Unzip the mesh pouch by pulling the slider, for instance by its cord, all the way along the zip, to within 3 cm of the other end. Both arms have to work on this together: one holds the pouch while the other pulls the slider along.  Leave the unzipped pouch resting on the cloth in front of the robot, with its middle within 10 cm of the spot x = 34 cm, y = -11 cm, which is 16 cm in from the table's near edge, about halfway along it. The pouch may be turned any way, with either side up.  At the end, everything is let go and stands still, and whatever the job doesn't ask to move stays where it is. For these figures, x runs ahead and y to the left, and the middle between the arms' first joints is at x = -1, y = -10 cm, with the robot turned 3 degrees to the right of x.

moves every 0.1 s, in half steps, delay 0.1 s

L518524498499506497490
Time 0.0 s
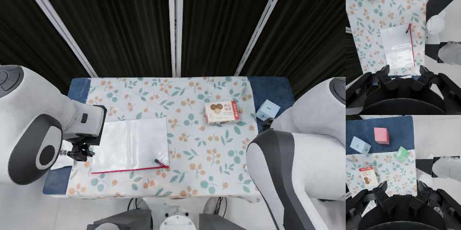C567 R559639278500600496491496401085e550551163 L434635288500600502493502400085e424552168

L537548496498512493490
L553568495497516490493
L564584492493518489491
L566590491494520487491
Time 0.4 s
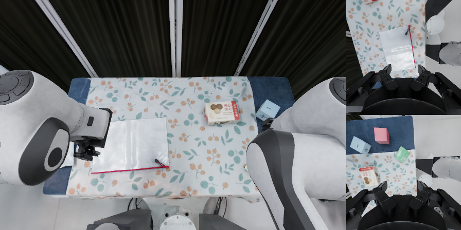C567 R559639278500600496491496401085e550551163 L438639288502600502488502401075e423551169

L564588492494520487491
L565590490494520487489
L563590490494520487490
L560588491494520487493
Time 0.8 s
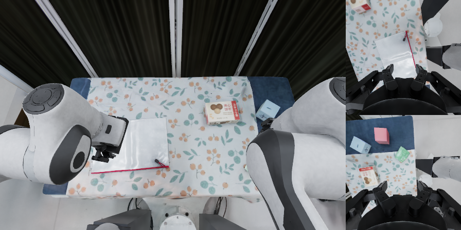C567 R559639278500600496491496401085e550551163 L447651287507600499479501402060e422549176

L558590490494520487491
L558592490494520487491
L556590490494520487493
L554592489492520487491
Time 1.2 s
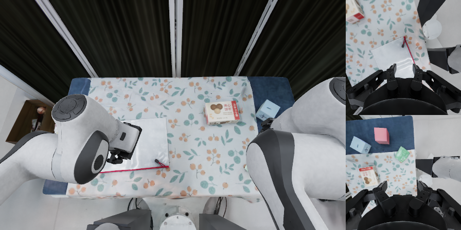C567 R559639278500600496491496401085e550551163 L455663286512599496469500405047e422546185

L552596490492520487491
L548594491494518487491
L544598490494518487500
L542598489493518489500
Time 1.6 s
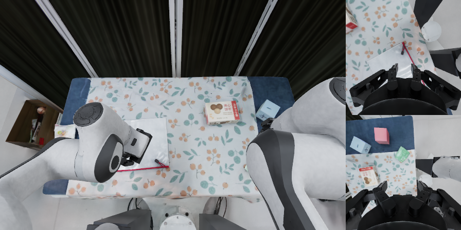C567 R559639278500600496491496401085e550551163 L463675284517598493460500408038e424544197

L537594490493518489500
L526574492494514494500
L520564496497508497500
L518554502499506497500
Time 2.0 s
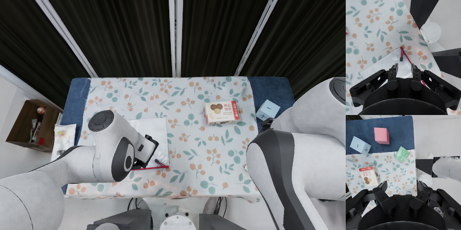C567 R559639278500600496491496401085e550551163 L468686282521597488453500412038e429543210

L518548504
L516546501
L512540502
L512536502499502497500
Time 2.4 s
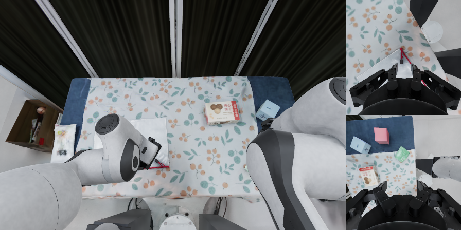C567 R559639278500600496491496401085e550551163 L470692281522597488451500413038e432544216

L510532501
L510530501
L510530501
L510528501
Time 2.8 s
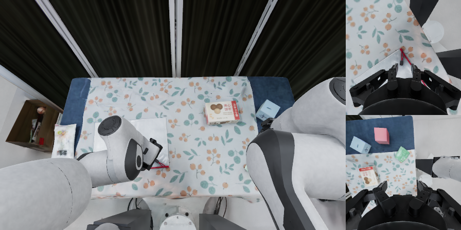C567 R559639278500600496491496401085e550551163 L471695281522597487451500413038e435545220

L508522501
L508518501
L508514503
L506510502
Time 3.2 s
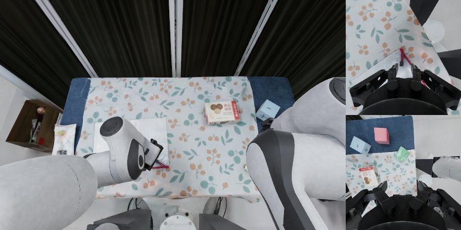C567 R559639278500600496491496401085e550551163 L471697281522597487451500413038e436546222

L506510502
L506510500
L504510499
L504508499
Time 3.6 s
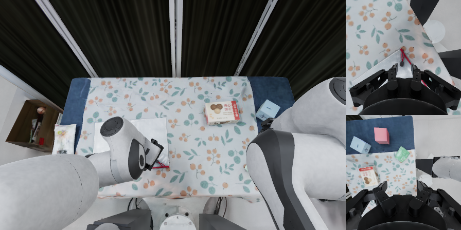C567 R559639278500600496491496401085e550551163 L471698281523597487451500413038e436546223

L502504501
hold
hold
hold
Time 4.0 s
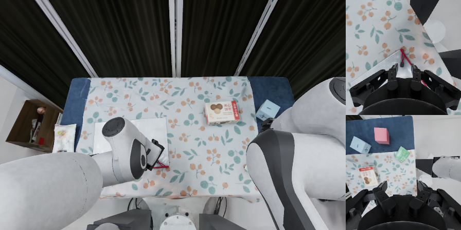C567 R559639278500600496491496401085e550551163 L472699281522597487450500413038e438546224

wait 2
L504510506
L508524513
L511540512
L513556506
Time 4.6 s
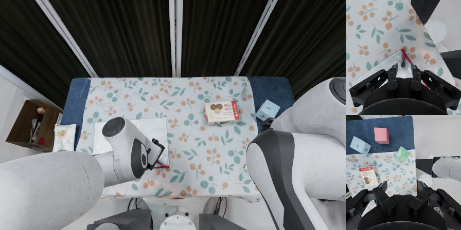C567 R559639278500600496491496401085e550551163 L472700282523597488451501413038e439547226

L511552504
L508544501
L505528504
L504516506
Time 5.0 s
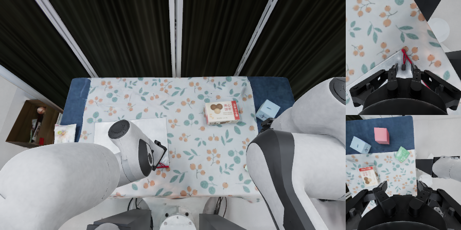C567 R559639278500600496491496401085e550551163 L474706282523597487451500413038e443550232

L502508505500502500462
L501504504500502500462
L501502503500502500465
L500502500500500500473
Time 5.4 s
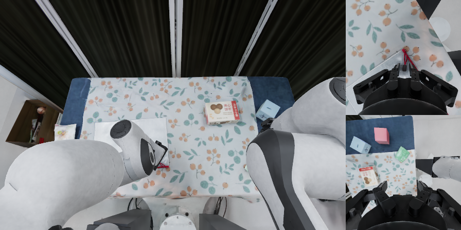C567 R559639278500600496491496401085e550551163 L474707283522597487450500413027e444550234

L498504499498500499482
L498504499498500499489
L498504499498500499489
L498504499498500499489
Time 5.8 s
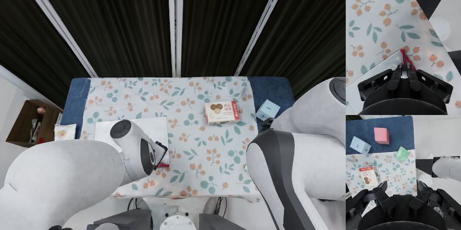C567 R559639278500600496491496401085e550551163 L474707283523597487450500413011e444550233

L501490498
L506478496
L514464490
L525450483
L525452483
L518458483
L508468484
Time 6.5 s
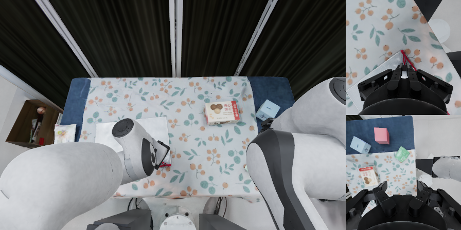C567 R559639278500600496491496401085e550551163 L477705283523597487450501414011e443550231

L500476483
L498478482
L497480484
L499484489
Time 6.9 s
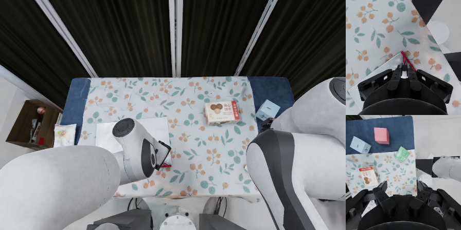C567 R559639278500600496491496401085e550551163 L478703282523596487450500414011e442549230

L498490495
L498496499
hold
L499504504
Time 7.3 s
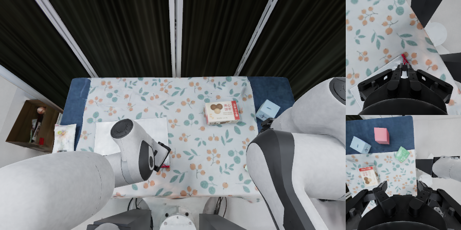C567 R559639278500600496491496401085e550551163 L478701280523596487450500413011e441547226

L501504504
L501504503
L501504503
L501504503
L501504503
L501504503
L501504504
R492522510500498506500 L520494509499500497490
R482544521500494513500 L540482514498498495490
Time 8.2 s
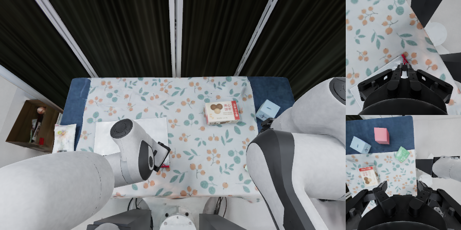C567 R559639278500600496491496401085e550551163 L477701280523596487450500413011e440547226

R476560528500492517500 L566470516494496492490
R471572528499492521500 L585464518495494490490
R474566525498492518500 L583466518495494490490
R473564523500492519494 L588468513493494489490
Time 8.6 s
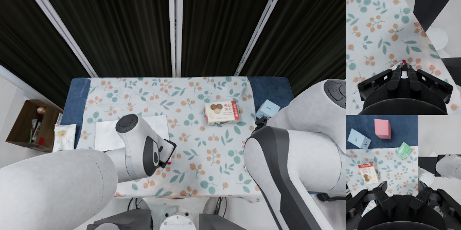C567 R557645281494600497494496400085e551549168 L485697282527595485451500413011e441547226

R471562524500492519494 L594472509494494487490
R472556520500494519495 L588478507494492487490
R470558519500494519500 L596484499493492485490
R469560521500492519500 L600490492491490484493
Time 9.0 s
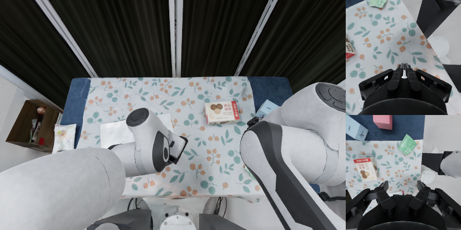C567 R554651284488599496497496400079e553546174 L496693284531594483453500412008e442547226

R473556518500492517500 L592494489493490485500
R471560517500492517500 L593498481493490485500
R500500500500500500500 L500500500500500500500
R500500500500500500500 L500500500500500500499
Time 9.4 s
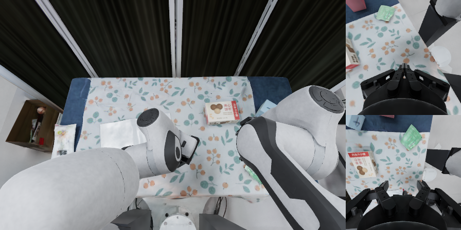C567 R550659287480598496501496400078e555545182 L509691281537591481455500411001e445548227

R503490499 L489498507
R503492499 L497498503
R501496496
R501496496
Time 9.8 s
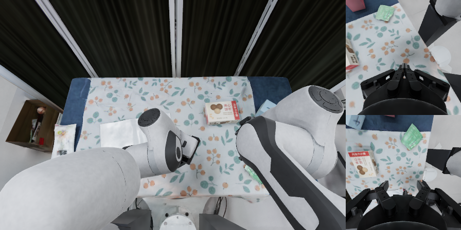C567 R550659287480598496501496400078e555545183 L509691282537591481455499411001e446549227

R501496496
R501496496
R501496496
R501498496
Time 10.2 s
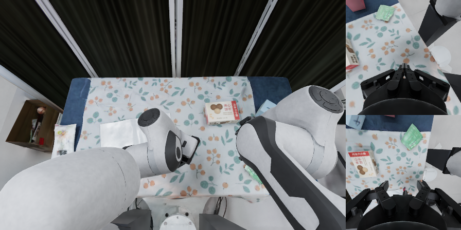C567 R550659287480598496501496400078e555545182 L508691282537591481455499411001e446549227

R502498494
R502500494
R501500496
hold
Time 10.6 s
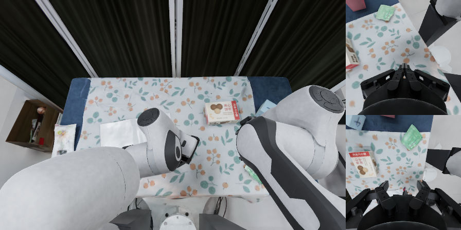C567 R550658287480598496501496400078e555545182 L508691282537591481455499410001e445549227

hold
hold
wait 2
L480504502504502506526
L466510505507504511526
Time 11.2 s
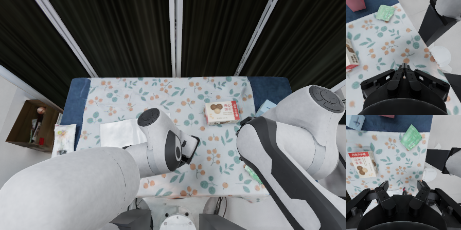C567 R550658287480598496501496400078e555545182 L508691282537591481455499411003e445549227

L455514508509506516523
L459510507509506516515
L466514505508504513518
L473516505509504511511
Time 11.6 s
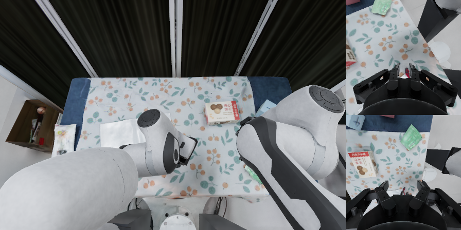C567 R550658287480598496501496400078e555545182 L504693282532593482453499412028e445549227

L475518506509504511509
L477520507509504511500
L479522506507504511500
L481524506507504511500
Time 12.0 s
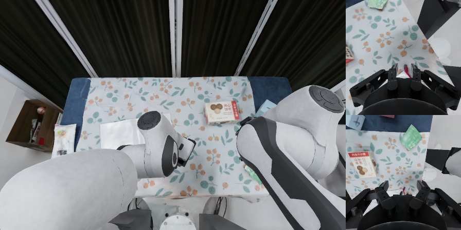C567 R550658287480598496501496400078e555545182 L501695282528595484452500412038e445549227

L483526507507504511500
L487522506506504508500
L491520508506504508500
L494516506504502506500
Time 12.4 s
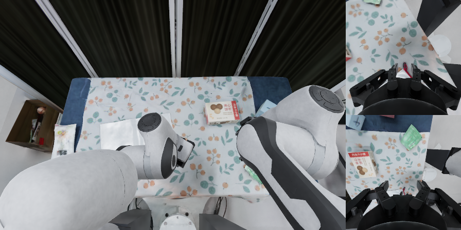C567 R550658287480598496501496400078e555545182 L500696282526596485451500413038e445549228

L496514507504502506500
L497514508504502506500
L497514508504502506500
L498512506
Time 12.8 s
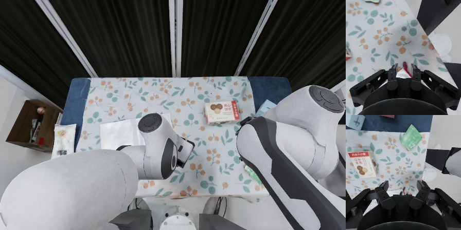C567 R550658287480598496501496400078e555545182 L499696282525596486451500413038e446549228

L499508504
L499504504
hold
hold
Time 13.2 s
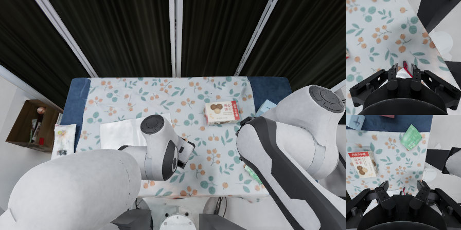C567 R550658287480598496501496400078e555545182 L499698283522597487450500413038e447549229

L503498503
L504498501
L504498501
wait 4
L511508491501502504500
L522516484505504510500
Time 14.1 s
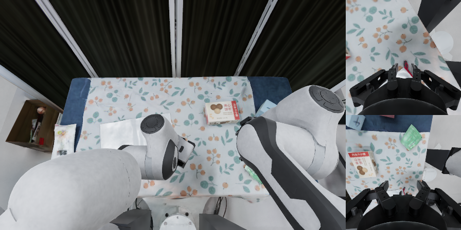C567 R550658287480598496501496400078e555545182 L499698283523597488451500413038e447549229

L527528482508504513494
L527536484508504513494
L518534489507502511500
L508534496505502510500
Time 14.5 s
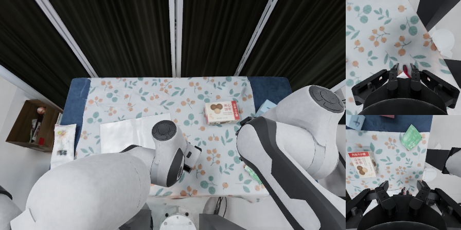C567 R550658287480598496501496400078e555545182 L503701280516598490448500414032e450551229

L501530503506502508500
L498526506506502508500
L500524506506500508500
L500520506504500506500
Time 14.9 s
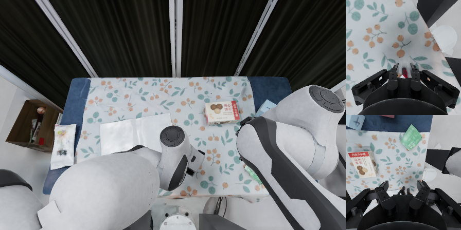C567 R550658287480598496501496400078e555545182 L503705279511599492447499415032e454552231

L501518504
L501518504
L498516506
L498512506
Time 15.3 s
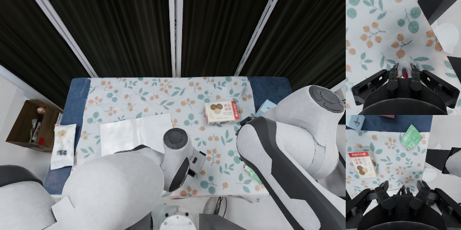C567 R550658287480598496501496400078e555545182 L504707279510599493447499415032e456554232

L499508504
L499504504
L499502504
L501502504
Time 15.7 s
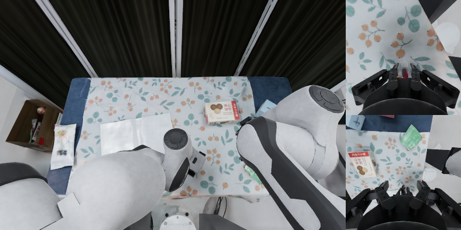C567 R550658287480598496501496400078e555545182 L504709280509599493447499415032e457554233

L501502504
hold
hold
hold
hold
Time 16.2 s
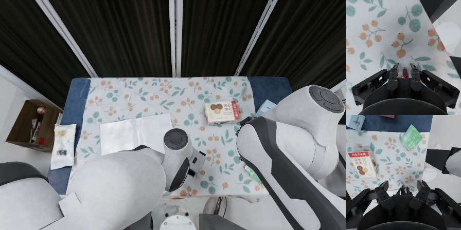C567 R550658287480598496501496400078e555545182 L504709280509599494447500415032e457554233

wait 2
L497502501500500500494
L497504501500500500494
L497504501500500500470
L497502501500500500474
L496502499498500499477
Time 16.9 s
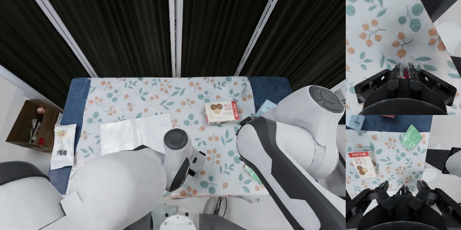C567 R550658287480598496501496400078e555545182 L504709280509599494447500415019e457555234

L496502499498500499486
L496502499498500499488
L496502499498500499488
L496502499498500499488
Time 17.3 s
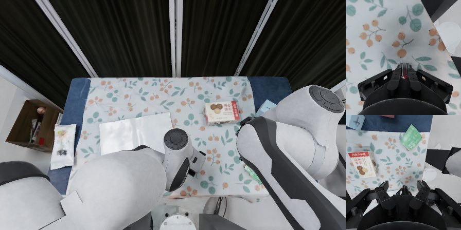C567 R550658287480598496501496400078e555545182 L504709280509599494447500415012e457555234

L496502499
L496502499
L496502499
L496502499
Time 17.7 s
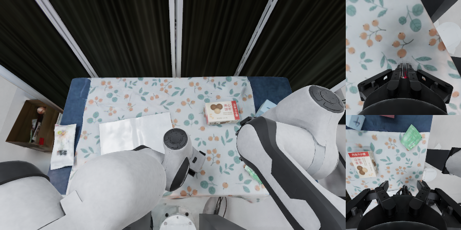C567 R550658287480598496501496400078e555545182 L504709281510599494448500415012e457555234

L496502499
L496502499
L496502499
L496502499
L496502499
L496502499
L494488498
L494474500
L484458503
L477442507
L473442505
L470448500
L470458496
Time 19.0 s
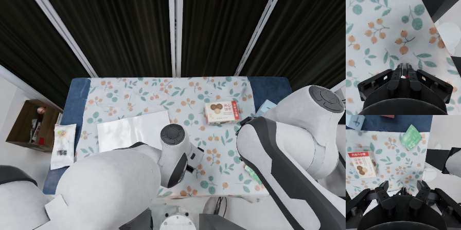C567 R550658287480598496501496400078e555545182 L502706283510599494449500414012e455553233

L469468491
L472472490499506504490
L472472490499506504490
L476474490
